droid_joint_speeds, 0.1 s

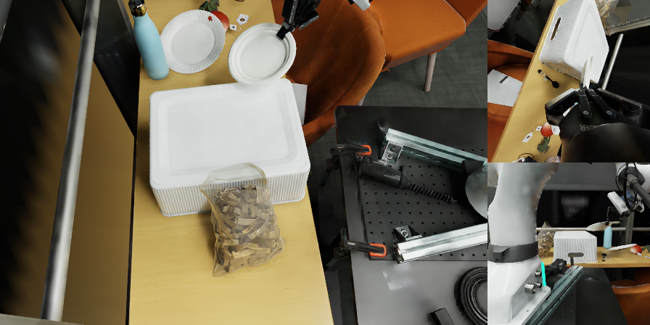R joints -22 21 -27 -115 65 115 -37, 518 -319 246, 54 48 -70, 55 43 72, 4. Camera 568 359 879, 3 -45 -89, -100 -6 -1

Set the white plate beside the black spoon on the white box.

[0.04, -0.01, 0.10, -0.06, 0.05, -0.06, -0.17, 1.00]
